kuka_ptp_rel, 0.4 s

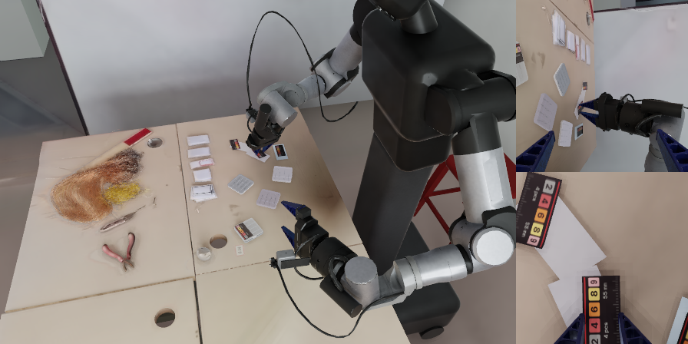R joints -21 -27 27 -101 -7 102 13, 327 -283 15, 14 -40 -91, -95 -33 0, 29. L joints -2 42 -6 -87 128 61 105, 356 153 174, 43 -89 -16, 0 -18 98, 84. Camera 562 807 1014, -15 -70 -70, -98 21 0

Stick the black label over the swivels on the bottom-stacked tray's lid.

R: PTP_REL {A1 0.73, A2 -1.51, A3 3.63, A4 -9.81, A5 -0.22, A6 4.72, A7 -3.62}
R: GRIP(17.8)
L: GRIP(85.4)
